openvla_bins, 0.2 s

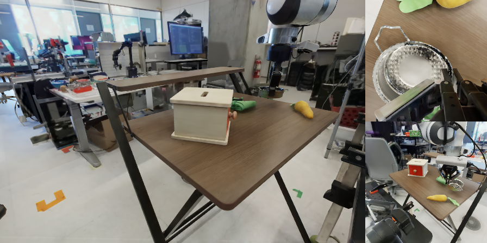R 340 -111 680, 0 93 38, -37 35 -86, 9. Camera 229, -3 -92 -38

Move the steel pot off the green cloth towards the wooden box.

115 134 107 128 136 132 0
